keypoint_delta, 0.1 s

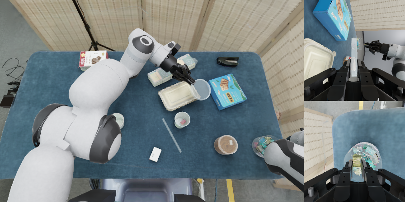R 529 709 55, 20 98 1, -98 20 -3, 16. L 174 673 348, 78 29 -55, 24 -96 -16, 12. Camera 821, 0 94 35, 100 0 0

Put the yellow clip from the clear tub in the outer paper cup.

R501498500484503499515496500 L500500500497511502503489498
